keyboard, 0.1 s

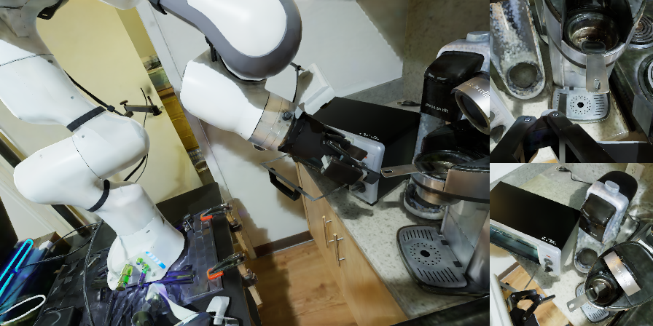R 144 293 347, 77 63 -10, -12 -2 -99, 67. Camera 588, -16 54 83, 96 28 0

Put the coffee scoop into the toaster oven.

> d4 f3 s1
